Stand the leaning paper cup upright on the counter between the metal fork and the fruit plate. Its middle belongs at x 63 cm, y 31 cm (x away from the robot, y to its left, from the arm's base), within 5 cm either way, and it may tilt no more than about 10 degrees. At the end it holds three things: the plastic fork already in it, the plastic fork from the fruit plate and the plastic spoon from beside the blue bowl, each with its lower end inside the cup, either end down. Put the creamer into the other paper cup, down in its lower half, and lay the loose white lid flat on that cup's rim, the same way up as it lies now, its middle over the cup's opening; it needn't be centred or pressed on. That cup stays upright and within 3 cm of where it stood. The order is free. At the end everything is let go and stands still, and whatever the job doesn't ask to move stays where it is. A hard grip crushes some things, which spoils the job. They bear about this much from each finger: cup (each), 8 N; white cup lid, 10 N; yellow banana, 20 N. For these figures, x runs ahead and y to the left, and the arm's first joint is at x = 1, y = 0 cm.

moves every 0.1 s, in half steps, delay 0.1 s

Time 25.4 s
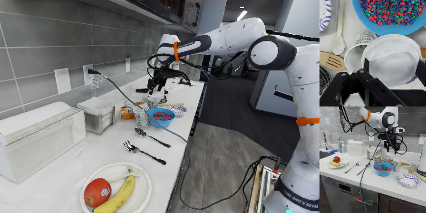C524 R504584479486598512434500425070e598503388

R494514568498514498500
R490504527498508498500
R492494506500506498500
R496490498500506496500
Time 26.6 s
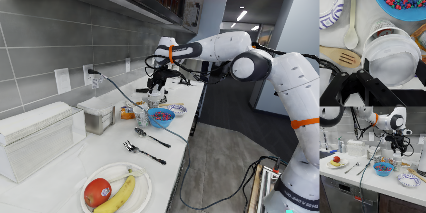C524 R504587493488599512427499431070e593516397

hold
R502516500
R502532500
R504550500
R504560500
R502546502
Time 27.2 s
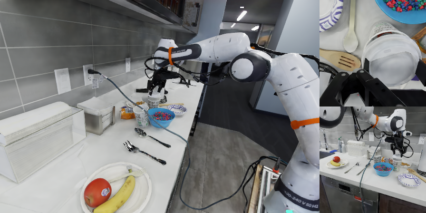C524 R504591493489599511427500431070e592517397

R500528502
R500512502
hold
hold
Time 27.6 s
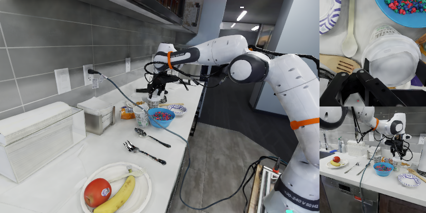C524 R504595493490599510427500431070e592518398

R500502500504498502519
R502502498504498502519
R504500496502498502516
R504496494502498500506
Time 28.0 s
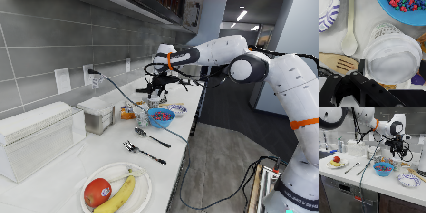C524 R503596494488599512427500431086e592518398

R506494494
R504492494
R502496496
hold
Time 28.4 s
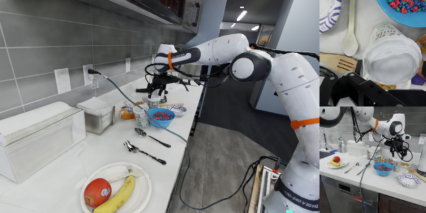C524 R504596493488599513427500431089e593516397

hold
R498504502
R496502502
R496502502
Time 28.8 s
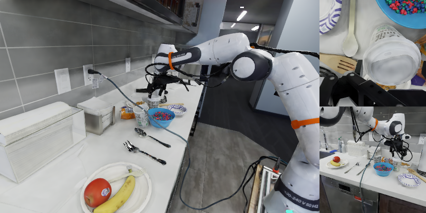C524 R504596493489599513427500431089e593516397

R496500504
R498500504
R498500504
R498500504
R498500504
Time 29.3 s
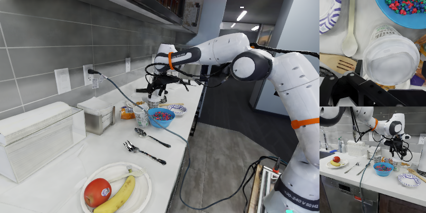C524 R504596493489599513428500431089e593516397

R498500504
R498500504
R498500504
R498500504
R498502504
R498502504
R500504502
R500504502
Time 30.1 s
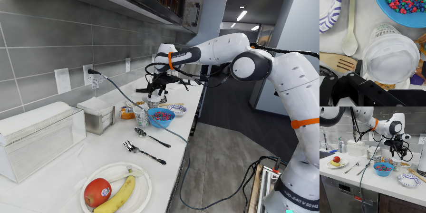C524 R504595493488598513428500431089e593516397

hold
hold
hold
hold
